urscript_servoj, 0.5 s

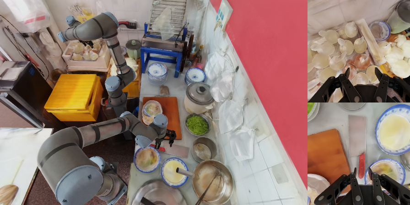R joints -42 -87 -132 -53 89 60, 353 -124 79, -1 -4 -100, -22 -97 4, 44. L joints 51 -104 -99 -63 75 75, -323 828 175, 12 23 -97, 90 -43 1, 84. Camera 321 -504 1091, 0 58 -81, 100 1 0
servoj([-0.7333, -1.5138, -2.3049, -0.9306, 1.5524, 1.0555]) # right
rq_move(128) # right
servoj([0.8924, -1.8179, -1.7315, -1.1006, 1.3173, 1.3171]) # left
rq_move(12) # left

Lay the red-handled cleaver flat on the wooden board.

servoj([-0.7629, -1.5246, -2.2963, -0.9092, 1.5586, 1.0445]) # right
rq_move(127) # right
